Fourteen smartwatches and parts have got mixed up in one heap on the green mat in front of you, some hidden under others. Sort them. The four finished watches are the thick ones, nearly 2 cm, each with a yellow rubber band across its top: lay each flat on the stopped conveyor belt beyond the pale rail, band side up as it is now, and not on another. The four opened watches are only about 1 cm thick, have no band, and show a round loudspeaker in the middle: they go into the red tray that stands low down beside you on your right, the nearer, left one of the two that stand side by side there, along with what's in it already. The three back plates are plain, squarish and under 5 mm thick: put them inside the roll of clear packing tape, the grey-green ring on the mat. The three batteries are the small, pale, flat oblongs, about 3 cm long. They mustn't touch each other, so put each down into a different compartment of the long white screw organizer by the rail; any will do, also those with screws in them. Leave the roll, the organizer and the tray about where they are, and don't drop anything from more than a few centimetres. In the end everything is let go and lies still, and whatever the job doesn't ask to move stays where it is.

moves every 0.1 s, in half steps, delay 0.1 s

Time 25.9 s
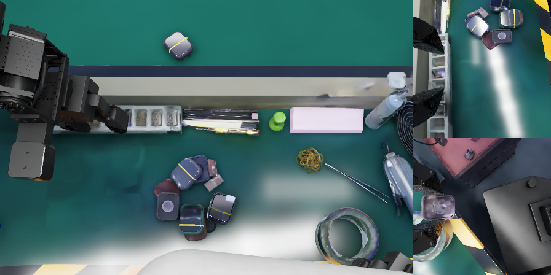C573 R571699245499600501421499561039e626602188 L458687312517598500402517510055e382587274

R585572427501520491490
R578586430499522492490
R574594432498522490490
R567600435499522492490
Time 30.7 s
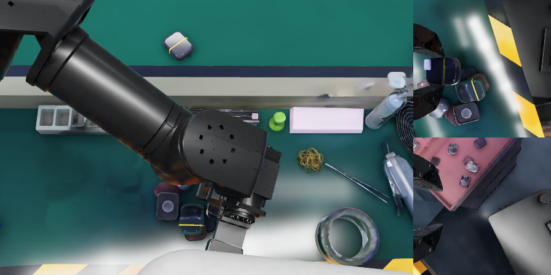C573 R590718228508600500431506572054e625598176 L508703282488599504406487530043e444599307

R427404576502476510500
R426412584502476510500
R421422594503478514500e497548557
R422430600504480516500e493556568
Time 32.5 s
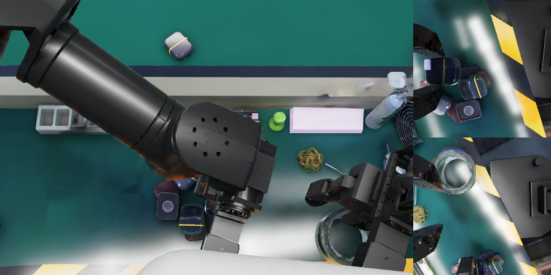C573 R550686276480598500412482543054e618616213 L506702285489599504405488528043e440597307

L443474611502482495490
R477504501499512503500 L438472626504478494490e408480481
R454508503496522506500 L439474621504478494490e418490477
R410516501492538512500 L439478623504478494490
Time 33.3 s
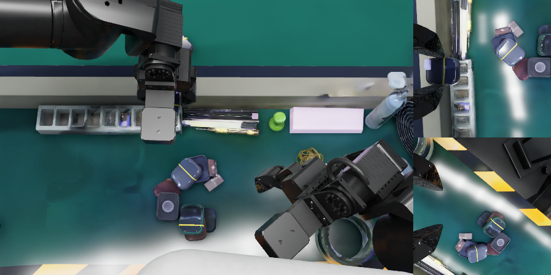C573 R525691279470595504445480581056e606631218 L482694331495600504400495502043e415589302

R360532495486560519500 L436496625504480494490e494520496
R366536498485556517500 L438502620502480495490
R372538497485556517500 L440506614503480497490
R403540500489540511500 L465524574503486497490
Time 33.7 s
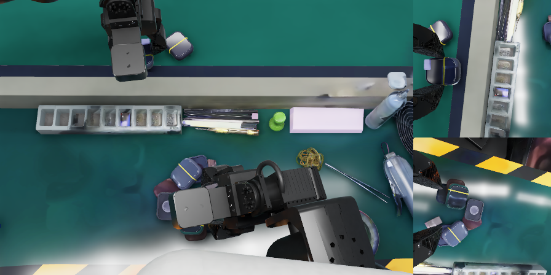C573 R498698281462592511489484598060e583647222 L469693355498600506401499488042e415591301

R429544496492524507500 L483542537502492499490
R462546502496512501500 L495542509
R474546500 L496530501
R489528500 L500516500
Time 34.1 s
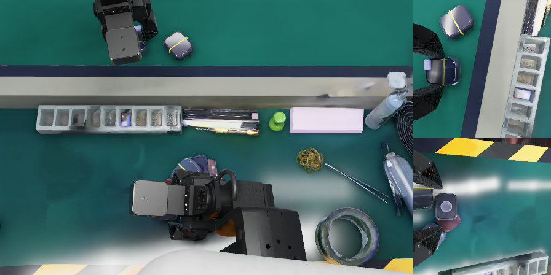C573 R484706282460591513505488599060e568653220 L466699363499600507402500483042e419594303

R499510498 L500506500
R501500502
hold
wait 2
R494514500 L500500500500502500515
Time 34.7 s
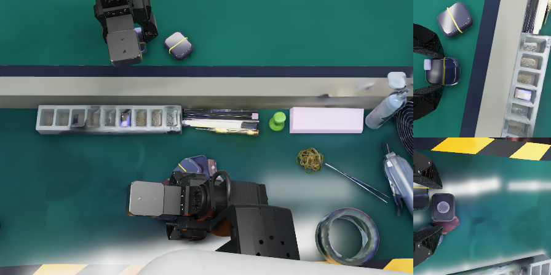C573 R484709282461591513505488599060e566653220 L466701363499600507401500483042e420595303

R488526503498498501500 L500500500500502500515
R489528500 L500500500500500500513
R493524503 L500498500500500500505
R492516501 L500474500
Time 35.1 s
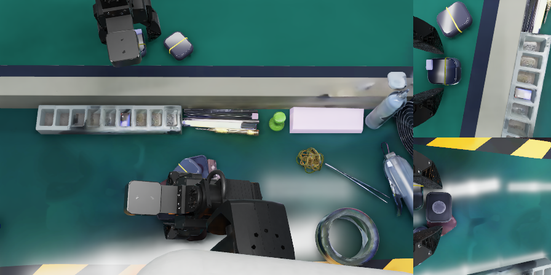C573 R482713282460591512504489599060e565654219 L466701362499600507401500483056e420595303

R494512500 L501452497
R498502501500500500490 L502438471500504496500
R501496497500500500490e513494510 L500438442499508492500
R502496499500500500475e513494512 L499464401497514488500
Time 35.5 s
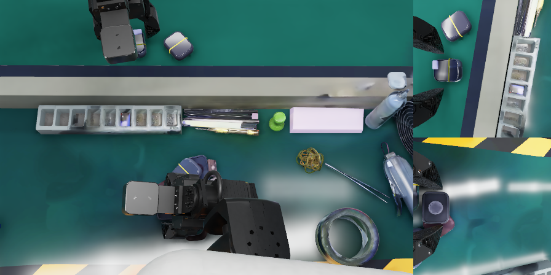C573 R481715282460591512505489599057e564654219 L466692358500600506401501486056e413591300

R505498502500500500480 L500488375497518486500
R502500499500500500485 L487498361495522487500e406514428
R502500499500500500485 L478496364497520486500e410514420
R502492499500500500485 L470492376497516486500
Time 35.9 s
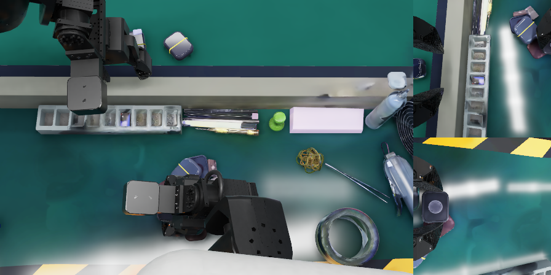C573 R481714282460591511505490599050e565653221 L464689334509600504400509499056e396590289

R502484499 L467490386496516489500
R501466502 L470492419497512493500
R501454502e512484530 L477496442498508494500
R500450504e513484532 L489498472
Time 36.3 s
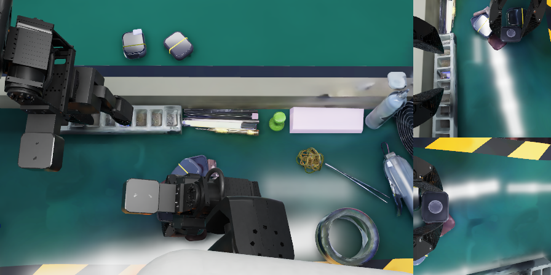C573 R481711282460591511505490599050e566653222 L459687315516599501402516508056e384590276

R500452504 L496500489
R501472502
R496488501
hold
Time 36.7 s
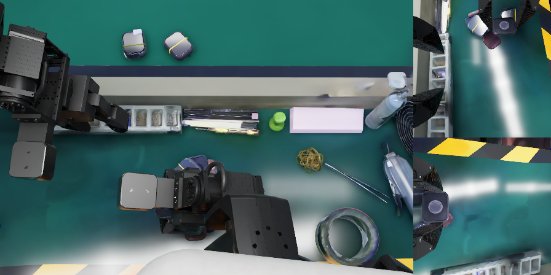C573 R481703282460591511505490599050e568650227 L458687312517598500402517510056e382590273

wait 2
R530492488502492495490
R559486474503482492490
R594482465504474488490
R613478455503468486490
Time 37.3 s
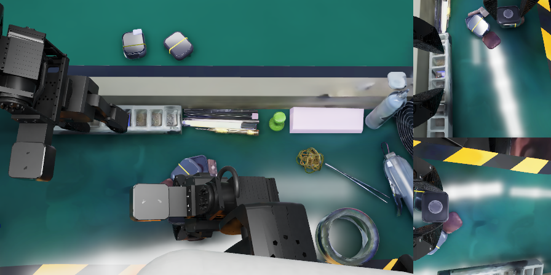C573 R489701278462592509495489599050e576647226 L457687312517598500402517510056e382590273

R621480452504466483490
R621484452504466483490
R620488450504466483490
R624492450504468483490
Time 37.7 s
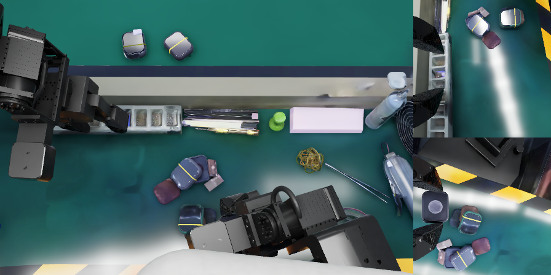C573 R513697268472596503469488594050e598637220 L457687312517598500402517510056e382590273

R624494448504468483490
R623494451504468483490
R622494449502468484490
R624494450502468484490
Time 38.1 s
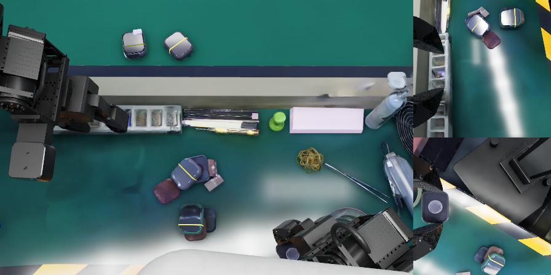C573 R538696257483599500444491583050e616622207 L457687312517598500402517510056e382590273

R624502448503468481490
R621510447503466481490
R615526443502472484490
R616540445502480484490
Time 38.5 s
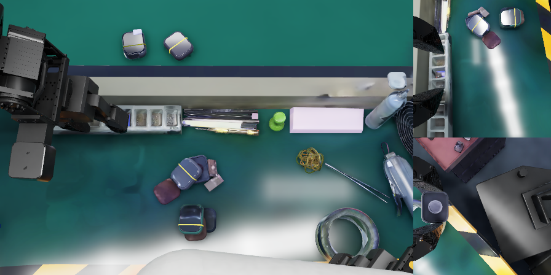C573 R562697246495600500424496565050e625606191 L457687312517598500402517510056e382590273

R606558441500498485490
R598570437499518487490
R583584432497522493490
R577592433497520493490
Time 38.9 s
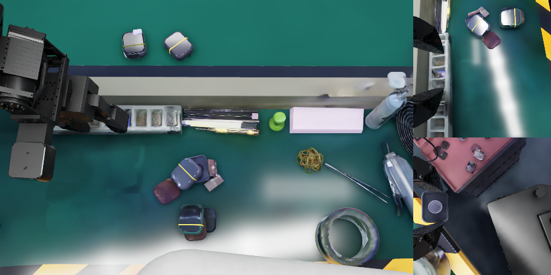C573 R583709236504600502425502566050e626598179 L457687312517598500402517510056e382590273

R572598432496520491490
R568600432496520491490
R563598432497520493490
R564596427499520492490
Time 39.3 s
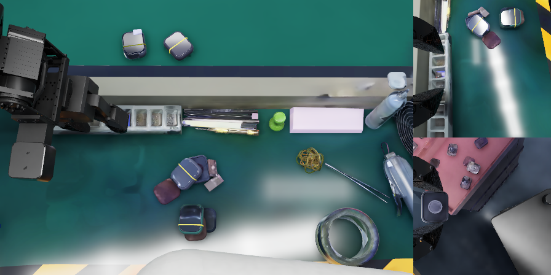C573 R598729224510599501436506577050e625600176 L457687312517598500402517510056e382590273

R562592419498518490490
R556590409496518491490e484540487
R551584402496520491490e483540483 L518506480
R549580396497520493490 L536514462
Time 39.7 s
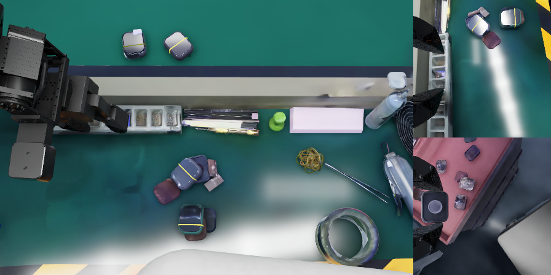C573 R611747209517599500448509585050e623607175 L458687311517598500402517510056e382590273

R542574390497518493490 L559526433497498499500
R545568385498520490490 L575532418
R536578391497520493490 L583534405496500500500
R533588400497520493490 L583534405
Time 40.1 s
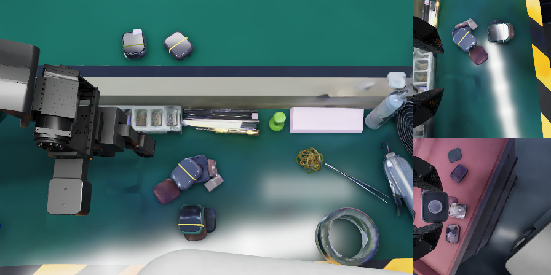C573 R619761192522598498460511591050e619615173 L468691302518598501402518507056e384592275

R525598432500512494490 L580534403496500500500
R516606455 L580534403
R509586479 L570538416496500500500e555566536
R509560490 L560544429e553570524
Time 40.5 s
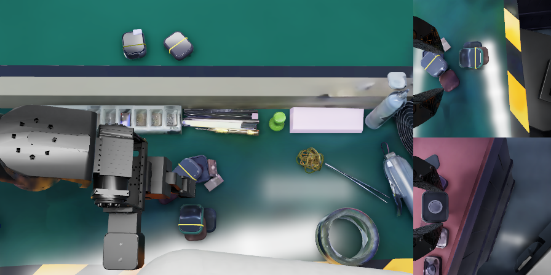C573 R623783177524597495469512594050e608633175 L486699283518598501402518504056e394601286

R509538494 L538542459
R503526497 L519540482
R503512497 L504526499
R501502497 L502510499
